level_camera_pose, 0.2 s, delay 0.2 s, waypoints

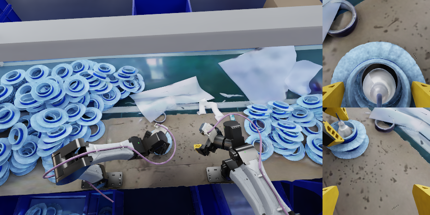R 170 827 282, -67 62 41, 53 0 85, 89. L -34 890 296, 30 80 52, 85 2 -53, 77. Camera 956, -2 88 48, 100 2 0
R543707320433562541553500585089 L492723324530580552585502447077

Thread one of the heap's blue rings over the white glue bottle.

R543707320434562541553500585089 L492726324531579553585502447067
